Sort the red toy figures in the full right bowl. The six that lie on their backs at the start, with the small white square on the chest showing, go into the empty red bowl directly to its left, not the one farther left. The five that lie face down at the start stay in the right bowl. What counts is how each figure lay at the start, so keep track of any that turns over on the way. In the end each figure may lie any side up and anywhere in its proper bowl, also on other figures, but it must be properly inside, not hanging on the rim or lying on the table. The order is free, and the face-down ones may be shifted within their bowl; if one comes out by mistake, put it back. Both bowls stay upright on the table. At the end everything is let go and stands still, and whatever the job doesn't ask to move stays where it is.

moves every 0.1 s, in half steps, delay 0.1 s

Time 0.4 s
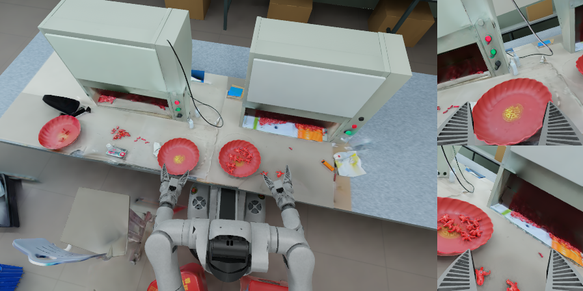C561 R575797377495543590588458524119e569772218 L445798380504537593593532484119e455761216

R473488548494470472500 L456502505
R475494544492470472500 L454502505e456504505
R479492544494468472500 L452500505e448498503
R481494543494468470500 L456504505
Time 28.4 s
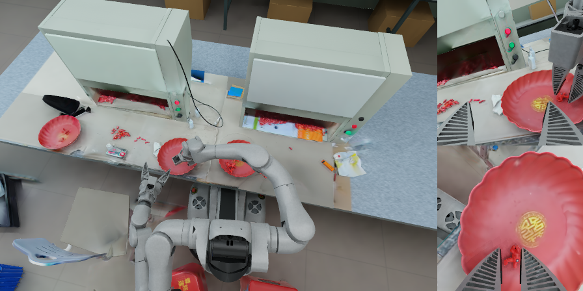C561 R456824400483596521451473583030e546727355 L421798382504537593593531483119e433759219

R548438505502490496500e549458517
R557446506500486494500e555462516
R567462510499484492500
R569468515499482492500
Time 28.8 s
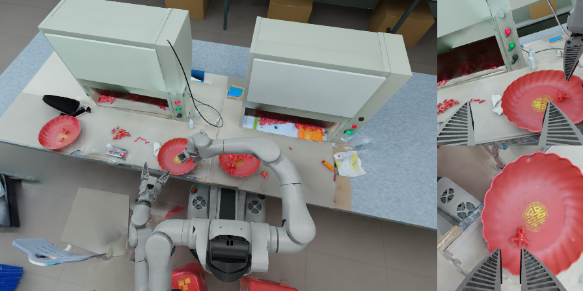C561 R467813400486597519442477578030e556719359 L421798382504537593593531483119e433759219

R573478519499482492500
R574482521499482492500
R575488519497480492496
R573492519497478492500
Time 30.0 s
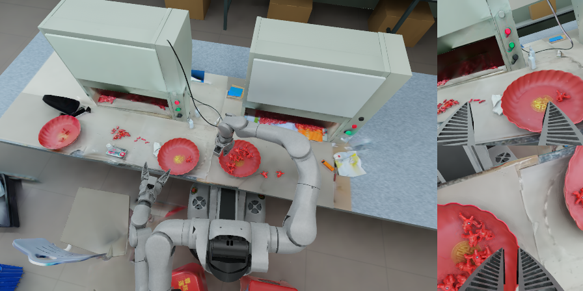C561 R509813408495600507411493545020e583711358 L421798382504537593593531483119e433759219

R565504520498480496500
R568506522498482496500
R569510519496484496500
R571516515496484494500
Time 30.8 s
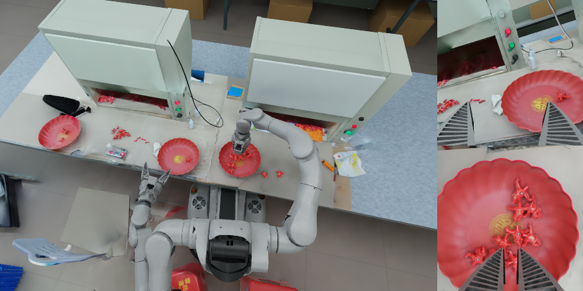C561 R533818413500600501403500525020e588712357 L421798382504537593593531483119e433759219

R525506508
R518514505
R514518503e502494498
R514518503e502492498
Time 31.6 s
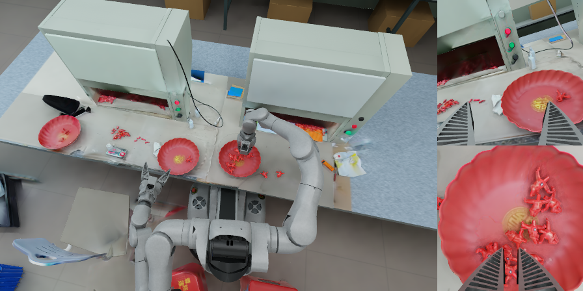C561 R540822415500600500403500522020e590713357 L421798382504537593593531483119e433759219

R508510503
R508510501
R504506502
hold
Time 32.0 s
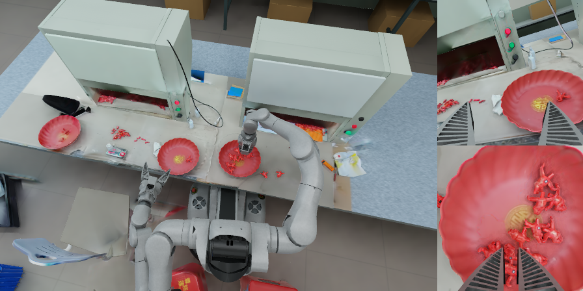C561 R541824415500600500403500522020e590714356 L421798382504537593593531483119e433759219

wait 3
R502506500
R502510500
R502512500
R500512500
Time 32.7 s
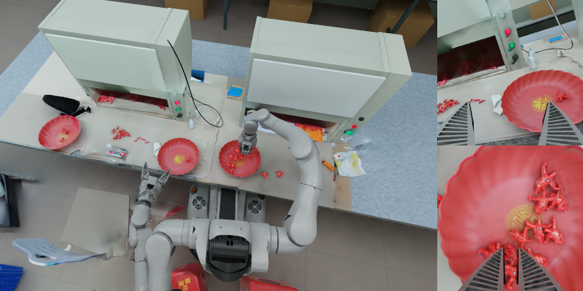C561 R542825415500600500403500522020e590714356 L421798382504537593593531483119e433759219

R500508500
R500508500
R500510502
R500512502
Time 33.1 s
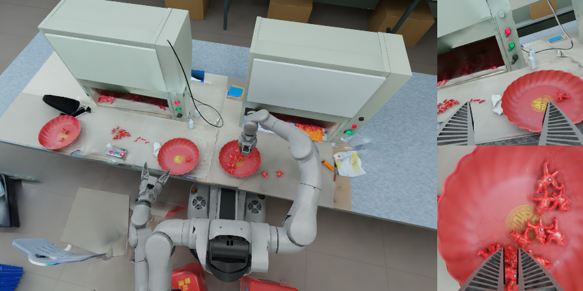C561 R542827415500600500403500522020e590715357 L421798382504537593593531483119e433759219

R500512502
R500512500
R498512500
R498512502
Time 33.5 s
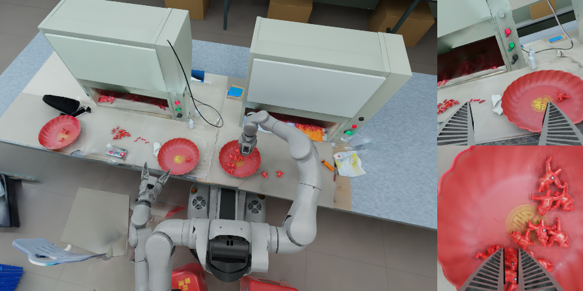C561 R542829415500600500403500522020e590716357 L421798382504537593593531483119e433759219

R500510502
R500506500
hold
hold
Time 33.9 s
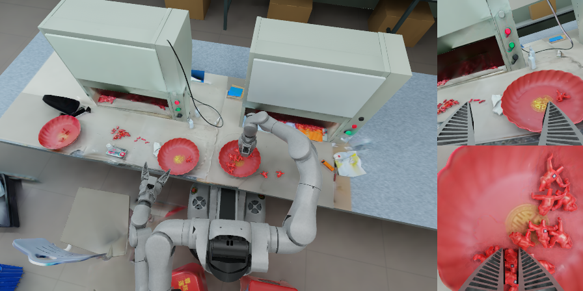C561 R542830415500600500403500523020e590717357 L421798382504537593593531483119e433759219

hold
R500500500502500500479
R500500500502500500479
R500498500500500500482
R500498500500500500482
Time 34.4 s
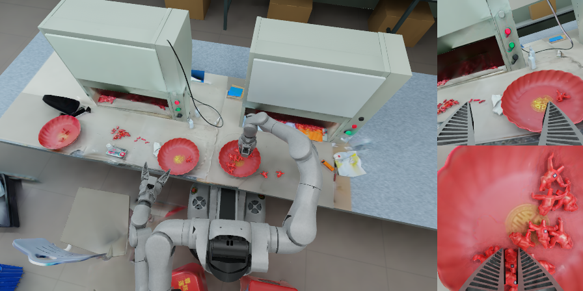C561 R542831415500600501403500523018e590717357 L421798382504537593593531483119e433759219

R498490496500500500482
R495484492
R498438496
R500396500
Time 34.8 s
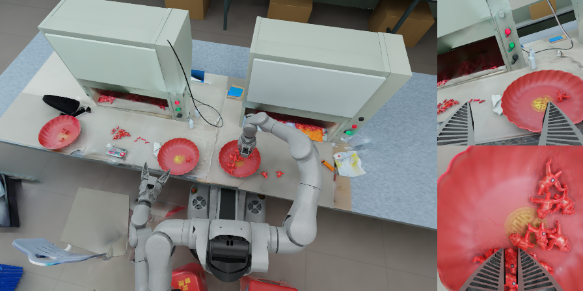C561 R542827413501600500403501523018e591714356 L421798382504537593593531483119e433759219

R498418506
R498464506
R498492502
R498496500
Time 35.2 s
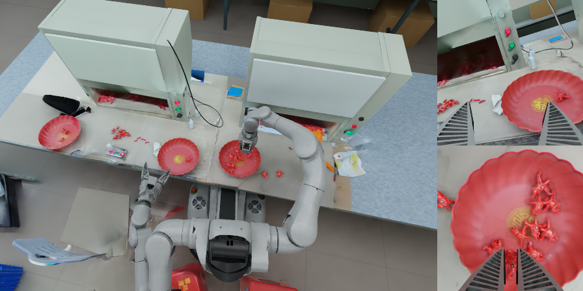C561 R541817414501600501403500522018e592709355 L421798382504537593593531483119e433759219

R498496500
R498494502
R498496502
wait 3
R480484497502502502507
R459472493502504502500
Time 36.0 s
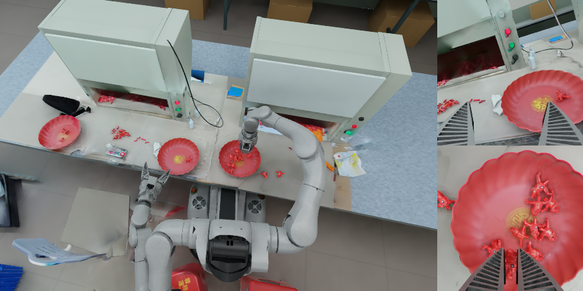C561 R540816413500600501403500523018e591708355 L421798382504537593593531483119e433759219

R443472488502506502500
R435482486504506502500
R431488483504506504500
R431490483504506504500
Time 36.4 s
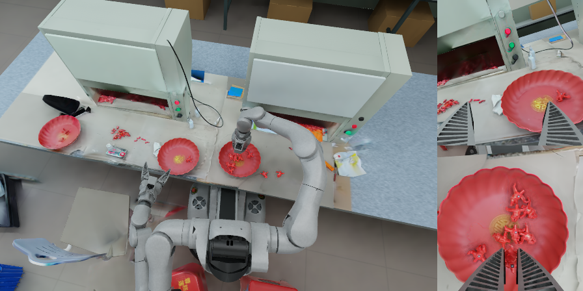C561 R528812411498600504404497528019e588704356 L421798382504537593593531483119e433759219

R429492485504506504500
R427492483506506506500
R427494483506508506500
R431494483504508506500
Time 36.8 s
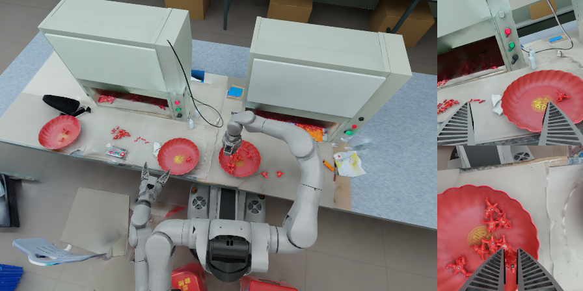C561 R516810408495600507405493532019e584701356 L421798382504537593593531483119e433759219

R429496483504508506500
R429496483504508506500
R429498481506508506500
R431498481506508506500
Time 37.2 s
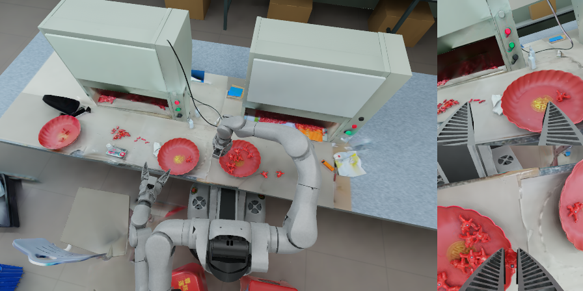C561 R502809405492599510408488537019e579700357 L421798382504537593593531483119e433759219

R431500481504508506500
R429500483504508506500
R429504481504508506500
R428508477504508506500e460524507
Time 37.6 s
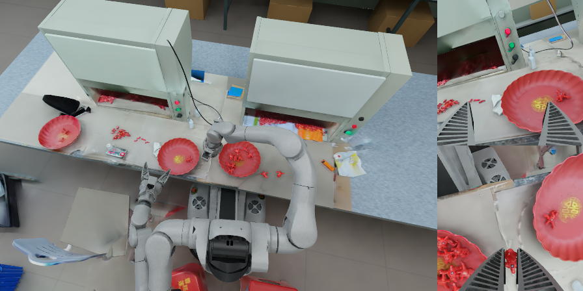C561 R486807401488598515412482543019e571700358 L421798382504537593593531483119e433759219

R430512477502506506500e460530507
R434516476502506504500
R431516481502508504500
R429518481502508506500
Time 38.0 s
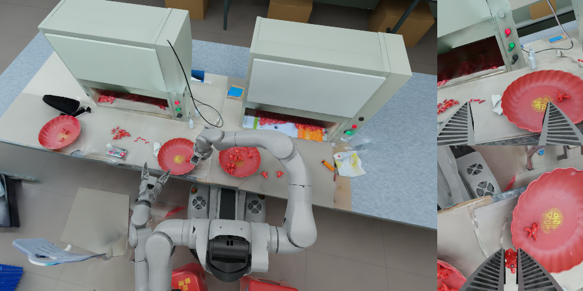C561 R474808398485597518414478546019e564703358 L421798382504537593593531483119e433759219

R431524483502506506500
R431528483502504504500e450550497
R433536484502504504500e448562495
R439546486
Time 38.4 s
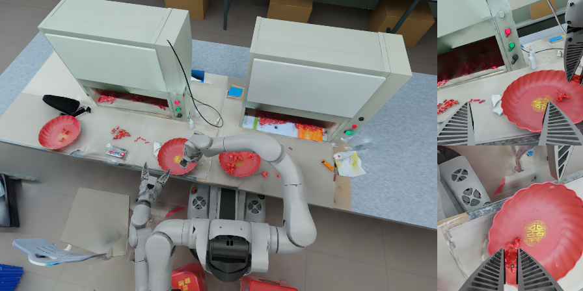C561 R460811396482596521417474549019e554709358 L421798382504537593593531483119e433759219

R449552489
R459548493
R474544494
R486528495e488544495
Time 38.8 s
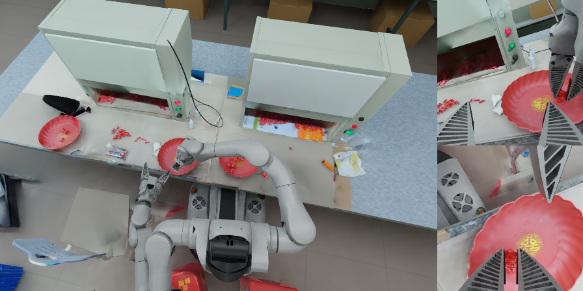C561 R450820395482596522418473550019e545720356 L421798382504537593593531483119e433759219

R492526499e496546496
R494530498
R494528500
R494524496
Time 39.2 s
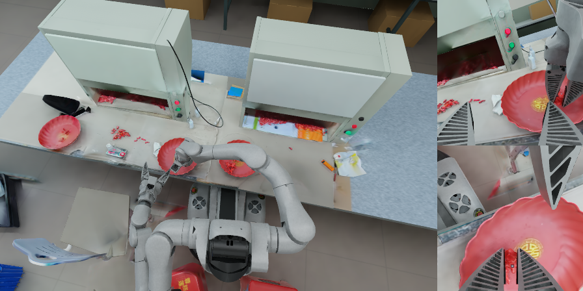C561 R448823396482596522418473550019e543725355 L421798382504537593593531483119e433759219

R498522498
R496518500e500530496
R496516502e500534496
R498520496
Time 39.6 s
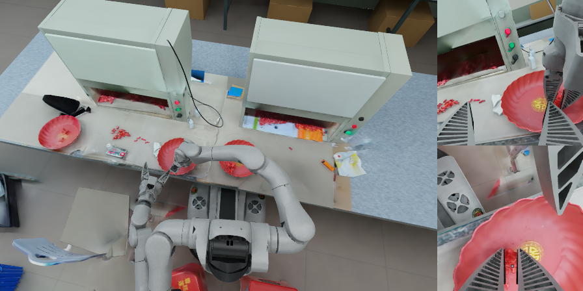C561 R447826396482596522417473549019e542729354 L421798382504537593593531483119e433759219

R500518500
R498512498
R500508498500502500516
R502506498500500500516
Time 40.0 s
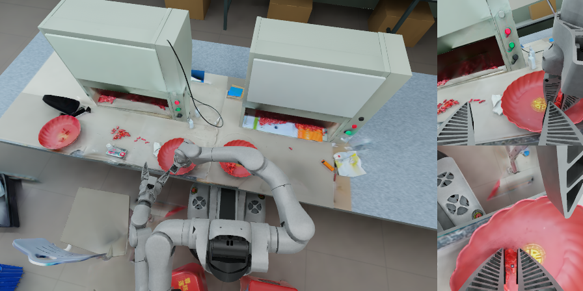C561 R447828396482596521418473550021e541732353 L421798382504537593593531483119e433759219

R500506498500500500511
R500506498e502514498
R500504498e502514498
R502504496
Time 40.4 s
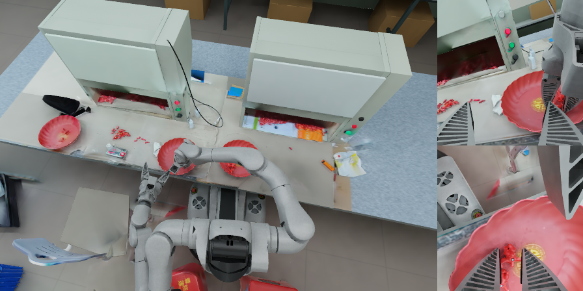C561 R447828396482596522418473550033e541733353 L421798382504537593593531483119e433759219

hold
hold
hold
hold
hold
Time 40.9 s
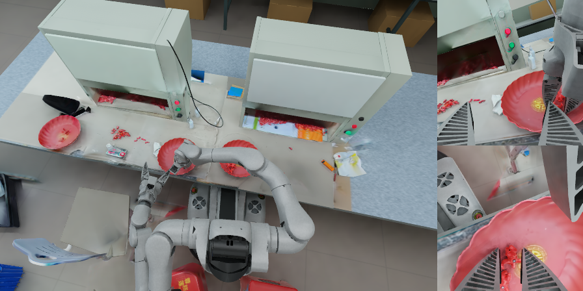C561 R447829396482596521418473551033e541733353 L421798382504537593593531483119e433759219

hold
R506480498
R514460493
R528444496
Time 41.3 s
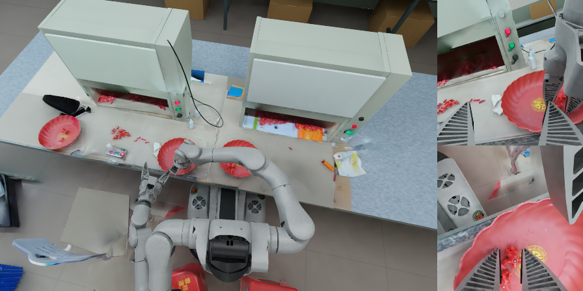C561 R448825394482596521418474550033e544731354 L421798382504537593593531483119e433759219

R538440499500502500500
R551444507498504498500
R559452510498506498500
R567464514498508498500
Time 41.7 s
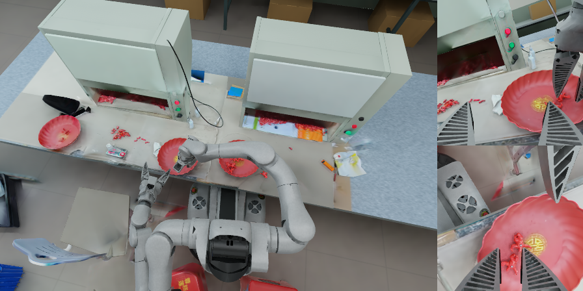C561 R455817393483596520418475552033e551725357 L421798382504537593593531483119e433759219

R571472513496508496500
R571478517496508496494
R569482517496508496494
R573490517494508496495
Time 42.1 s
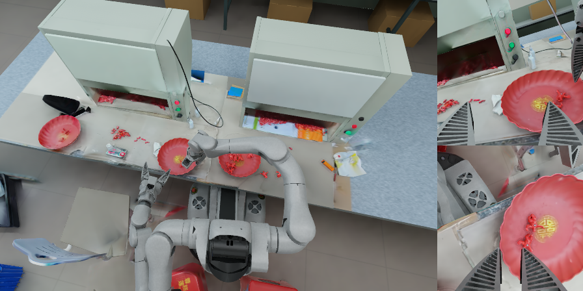C561 R468812395486597518421478557029e561720359 L421798382504537593593531483119e433759219

R573494519494508496500
R575498517494508496500e548472501
R573500515494508496500e546468499
R570496523498508496500
